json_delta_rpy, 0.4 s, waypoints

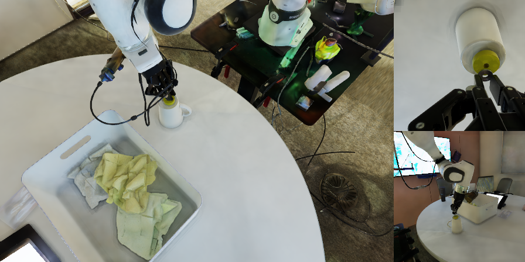R 513 -10 146, -15 29 -94, -88 -47 -1, 17. Camera 745 374 773, -30 -34 -89, -75 67 0

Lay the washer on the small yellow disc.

{"arm": {"position": {"x": 1.6, "y": -4.2, "z": -8.0}, "rotation": {"roll": -1.2, "pitch": 0.1, "yaw": -0.1}, "grip": 0.01}}
